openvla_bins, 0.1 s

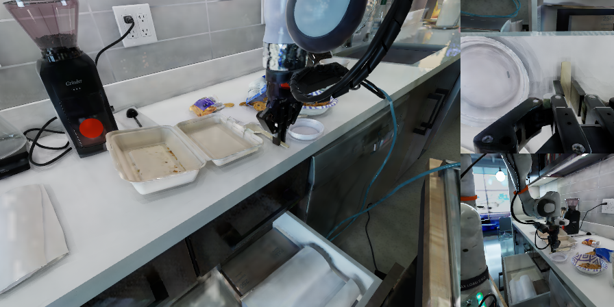R 120 -37 554, 7 83 56, -79 38 -47, 10. Camera 301, -8 -83 -56

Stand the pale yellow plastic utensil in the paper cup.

127 114 120 128 128 127 0
